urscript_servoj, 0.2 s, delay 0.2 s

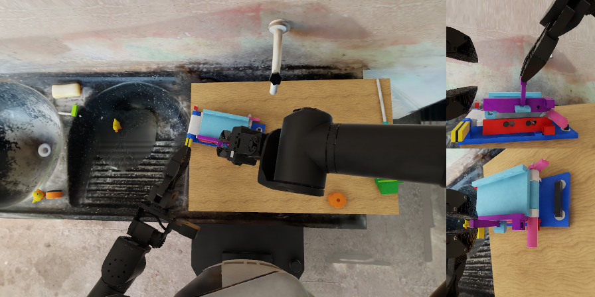R joints 57 -156 -59 -117 71 -34 7, 381 67 161, 16 47 -87, -98 20 -7, 13. L joints 47 41 -4 -137 -67 7 12, 364 162 161, 90 -44 1, 1 0 -100, 36. Camera 281 -5 890, 12 9 -99, 1 -100 -9
servoj([0.9861, -2.7274, -1.0380, -2.0384, 1.2464, -0.5889, 0.1191]) # right
rq_move(220) # right
servoj([0.8127, 0.7205, -0.0621, -2.3942, -1.1660, 0.1283, 0.2102]) # left
rq_move(157) # left

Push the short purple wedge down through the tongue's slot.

servoj([0.9902, -2.7277, -1.0332, -2.0383, 1.2506, -0.5811, 0.1232]) # right
rq_move(255) # right
rq_move(155) # left
